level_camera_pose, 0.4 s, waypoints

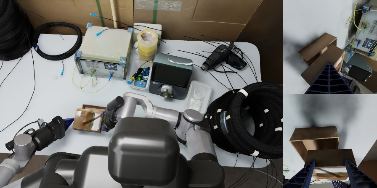R -196 1121 277, -43 90 1, -11 -4 -99, 64. L -352 1119 288, 46 61 65, 10 -76 64, 0. Camera 1224, 0 93 36, 100 0 0
R451780319457590501489496401064 L412780322546561565510424564000

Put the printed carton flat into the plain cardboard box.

R452779324455589502489496401064 L417779326548560564510424564000
